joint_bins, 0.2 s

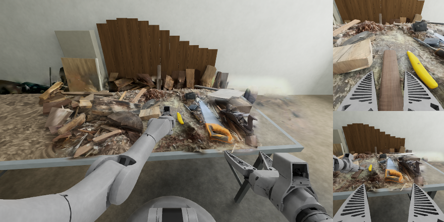R joints -144 5 9 -167 6 -24 7, 213 -262 194, 93 -1 -36, -1 -100 -2, 119. L joints 38 -10 21 -57 -17 32 25, 648 20 20, 83 -2 -56, -3 -100 0, 80. Base. Camera -114 23 605, 83 0 -55, 0 -100 0

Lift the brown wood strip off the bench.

128 128 128 128 128 128 128 252 128 128 128 128 128 128 128 171 128 128 128
